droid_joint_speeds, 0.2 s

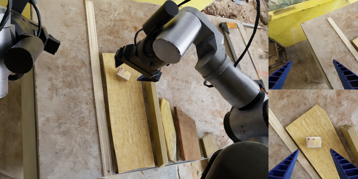R joints -98 -28 71 -71 -84 87 -13, 440 -3 73, 17 -3 -98, -18 -98 0, 79. L joints -27 115 -27 -140 53 42 18, 408 303 157, 71 -6 -71, -8 -100 -1, 103. Camera 70 238 706, 42 -36 -83, 16 -88 46

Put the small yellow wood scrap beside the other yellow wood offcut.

[0.08, 0.06, 0.05, 0.07, 0.07, -0.10, -0.07, 0.24, 0.00, 0.00, 0.00, 0.00, 0.00, 0.00, 0.00, 0.00]
